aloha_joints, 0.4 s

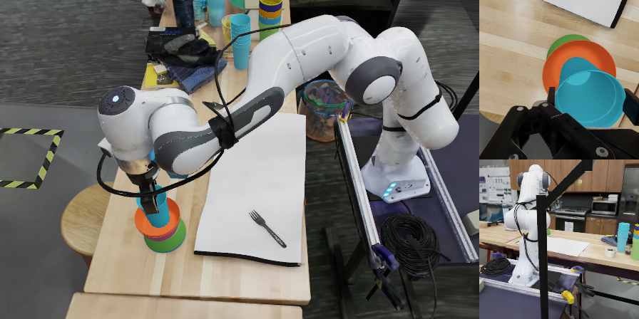R joints 15 33 0 -74 -1 107 7, 694 181 197, -2 -1 -100, -13 99 -1, 74. Camera 515 693 1012, -4 -60 -80, -100 7 0
[0.260, 0.577, -0.003, -1.299, -0.010, 1.867, 0.127, 0.84]

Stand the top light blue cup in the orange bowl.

[0.258, 0.563, -0.002, -1.367, -0.007, 1.942, 0.125, 0.38]
